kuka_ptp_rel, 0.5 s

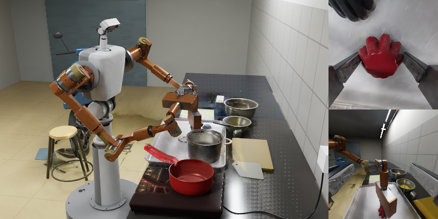R joints 138 -104 -61 -83 84 94 -63, 479 -66 335, 1 98 18, 100 -1 1, 83. L joints 20 90 -33 -75 -56 100 -103, 489 91 23, 1 0 -100, 48 -88 1, 63. Camera 940 -1679 848, -32 88 -34, 94 34 0

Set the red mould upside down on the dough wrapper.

R: GRIP(83.7)
L: PTP_REL {A1 -0.24, A2 -0.10, A3 -0.30, A4 0.22, A5 -0.29, A6 0.44, A7 -0.03}
L: GRIP(79.7)
